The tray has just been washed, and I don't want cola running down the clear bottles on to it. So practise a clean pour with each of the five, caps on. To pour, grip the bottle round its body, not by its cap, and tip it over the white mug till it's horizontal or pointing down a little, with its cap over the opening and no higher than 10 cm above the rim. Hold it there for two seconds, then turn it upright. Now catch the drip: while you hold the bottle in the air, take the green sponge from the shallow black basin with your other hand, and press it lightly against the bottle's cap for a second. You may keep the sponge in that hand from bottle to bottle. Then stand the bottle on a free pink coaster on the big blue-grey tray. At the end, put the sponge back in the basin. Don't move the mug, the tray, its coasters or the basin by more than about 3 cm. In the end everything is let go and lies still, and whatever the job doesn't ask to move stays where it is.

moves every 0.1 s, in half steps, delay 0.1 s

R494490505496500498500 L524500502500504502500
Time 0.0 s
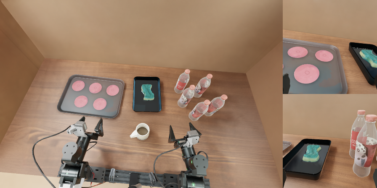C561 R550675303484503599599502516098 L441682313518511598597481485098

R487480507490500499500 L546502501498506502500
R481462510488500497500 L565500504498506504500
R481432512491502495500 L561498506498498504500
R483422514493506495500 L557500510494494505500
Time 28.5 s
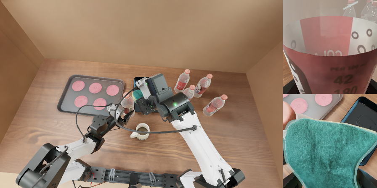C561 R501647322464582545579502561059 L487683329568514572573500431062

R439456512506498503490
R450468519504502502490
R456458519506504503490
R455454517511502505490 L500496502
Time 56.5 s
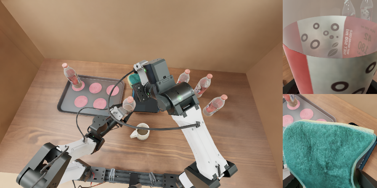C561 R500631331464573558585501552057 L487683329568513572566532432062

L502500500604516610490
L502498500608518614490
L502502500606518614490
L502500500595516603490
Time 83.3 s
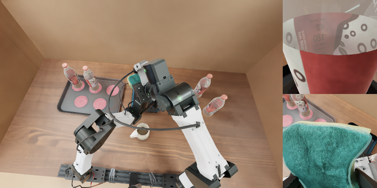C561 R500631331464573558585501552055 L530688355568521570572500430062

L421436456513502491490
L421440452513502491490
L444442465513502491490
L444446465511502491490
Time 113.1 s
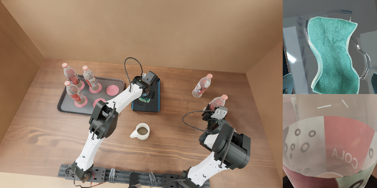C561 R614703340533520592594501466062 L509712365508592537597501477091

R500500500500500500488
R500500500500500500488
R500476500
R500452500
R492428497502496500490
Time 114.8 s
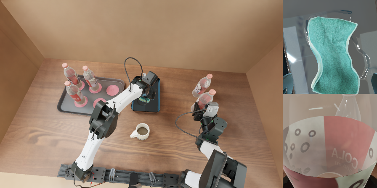C561 R586686337504522597600505495062 L509712365508592537597501477091

R399476476507466493490
R420474480509472493490
R422478480507472493490
R415482476508470495490
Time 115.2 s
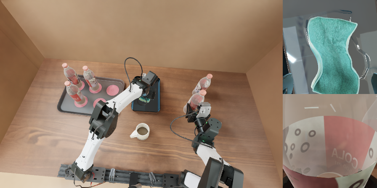C561 R573685336491522597600505508062 L509712365508592537597501477091

R401480474508466495490
R421480478508472495490
R423480478508472495490
R417482476508472495490
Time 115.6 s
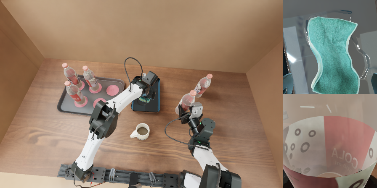C561 R561684334477522595597505522062 L509712365508592537597501477091

R405484471508466495490
R425484475508472495490
R427486475508474495490
R419486474508472495490
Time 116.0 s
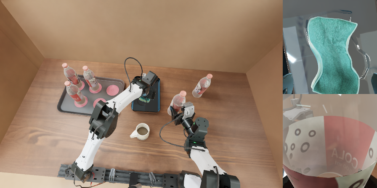C561 R548683333464522591593505536062 L509712365508592537597501477091

R415486472510470497490
R431486475510476497490
R443488478508480497490
R450490479508482497490
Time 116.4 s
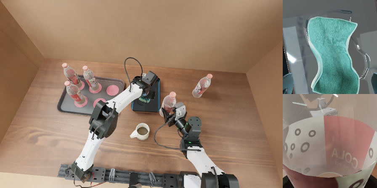C561 R535683330452521585588505548062 L509712365508592537597501477091

R458490482508484497490
R464490485508486497490
R471490487508488497490
R475490488508490497490
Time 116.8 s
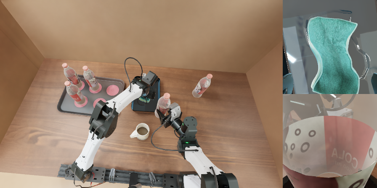C561 R529683329447522582584505554062 L509712365508592537597501477091

R477490490508490497490
R479490492508490497490
R479490494508492497490
R481486494510492499490
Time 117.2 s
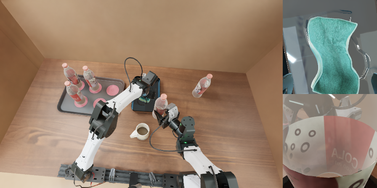C561 R526684328444523580582505556062 L509712365508592537597501477091

R487482495510494499490
R494484497510496499490
R496486496508496499490
R496486496508496497490
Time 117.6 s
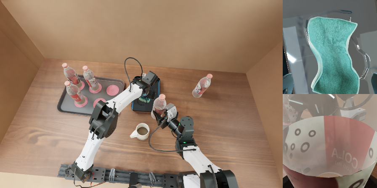C561 R525683328443521579582505558062 L509712365508592537597501477091

R496486496508496497490
R496484496508496499490
R496486496508496499490
R496486496506496499490
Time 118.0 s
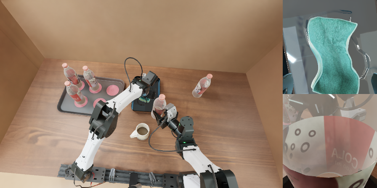C561 R525683328443521579581504558062 L509712365508592537597501477091

R498490496
R498492496
R500492498
R500496498
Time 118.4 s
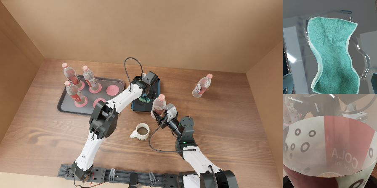C561 R524682327442519579581502559062 L509712365508592537597501477091

hold
hold
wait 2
R502500500516496480490
R502500500532492459490
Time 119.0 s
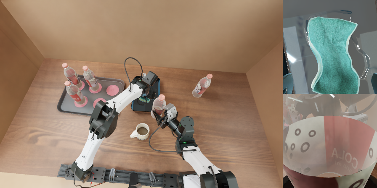C561 R524682327441519579580500560062 L509712365508592537597501477091

R502500500553486428490
R502500500571480404490
R502500500583476389490
R502502502590474378490
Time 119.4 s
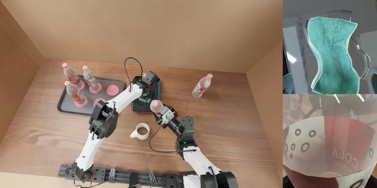C561 R524682327441519579565453560062 L509712365508592537597501477091

R502502502592474376490
R502502502592474376490
R502502502583476389490
R502502502572480400490
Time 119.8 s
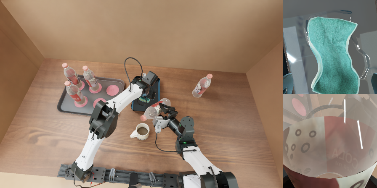C561 R524682327442519579514407533062 L509712365508592537597501477091

R502502502557484424490
R502500502544488441490
R502500502526494463490
R502500502516496480490
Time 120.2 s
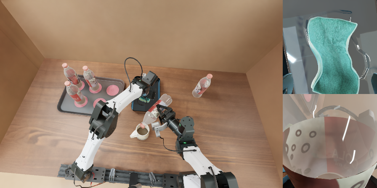C561 R524683327442519579480402510062 L509712365508592537597501477091

R502500502507498491490
hold
hold
hold
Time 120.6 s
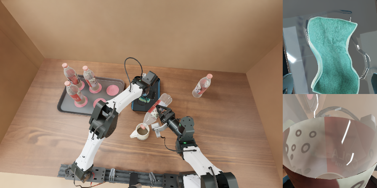C561 R524683327441519579476403506062 L509712365508592537597501477091

hold
hold
hold
hold
hold
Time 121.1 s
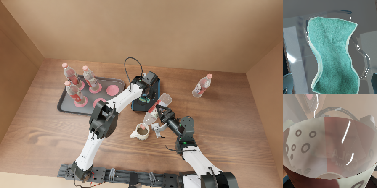C561 R524683327441519579476403506062 L509712365508592537597501477091

hold
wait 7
L503522508
L506540516
L505546514
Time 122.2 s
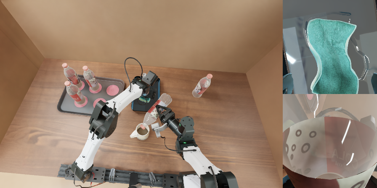C561 R524683327441519578476403506062 L510713366509592539597500477091

L501552512496502502500
L501544514
L502534516
L501530514
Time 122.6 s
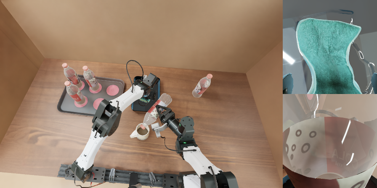C561 R524683327441519578476403506062 L511720368509592538597501476091

L499528512
L499524512
L499524512498504502500
L499524512
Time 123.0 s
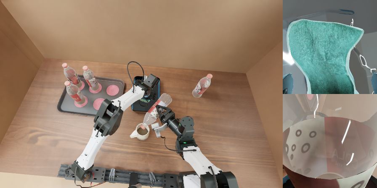C561 R524683327441519578476403506062 L512723369509592538597501476091

L499526510
L497522508
L495514507
L495508507
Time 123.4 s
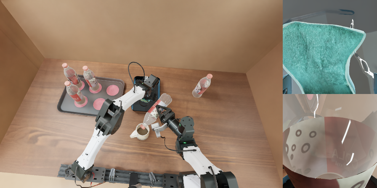C561 R524683327441519578476403506062 L513725369509592537597501475091

L495508507
L495508507
L495508507
L494508505
L492508505
L494508503
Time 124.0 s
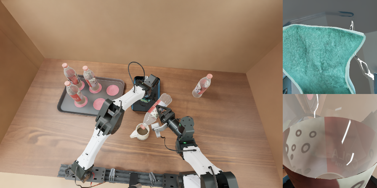C561 R524683327441519578476403506062 L512725370509592538597501474091

L496506500
L498508498
L498508498
L498506496
L498506496
L498506496
L498506496
L498506496
L498506496
L498506498
L498506496
L498506498
L498506498
L498506498
L498506498
L498506498
L498506498
R500498502491504511490 L498506498
R500498502482506524490 L498506498
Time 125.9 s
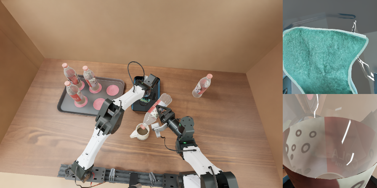C561 R524683327441519578477403507062 L512725370509592538597501474091

R500498502461514554490 L498506498
R500500502442518578490 L498506498
R502500502424524602490 L498504498
R502502502413526615490 L498504498
